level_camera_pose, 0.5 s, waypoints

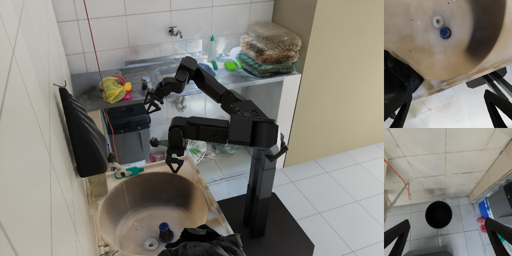R -238 919 1535, -68 72 -17, -23 1 97, 99. L -59 870 1029, -3 100 0, 12 0 99, 99. Base. Camera 1097, 0 56 83, 100 0 0
R440730634432572483477501597099 L485717507497600500512500599099 B500500500

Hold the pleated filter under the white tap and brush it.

R443732619434572479470500596100 L484721507496600500512500599099
